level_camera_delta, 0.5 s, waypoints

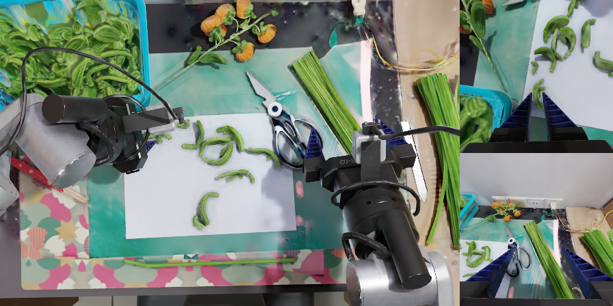R 185 921 90, -13 59 80, 99 1 14, 103. L -142 1004 85, 40 91 10, 24 0 -97, 25. Camera 1020, 0 100 5, 100 0 0

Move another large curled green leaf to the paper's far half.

L511457483498484501507
